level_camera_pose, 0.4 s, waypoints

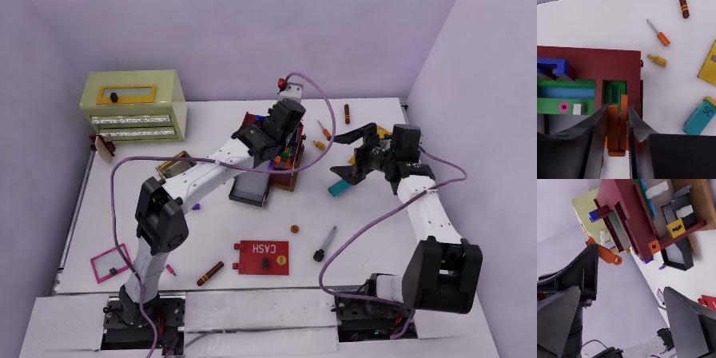R 187 735 517, -60 49 64, 19 86 -48, 87. L 62 731 591, 24 51 83, 97 -6 -24, 19. Camera 958, 1 86 51, 100 -1 0
R547684379440549564519586452087 L516683398524551583597494476019

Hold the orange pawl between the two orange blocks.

R547684379441549564519586452087 L515691397521555581597500475000
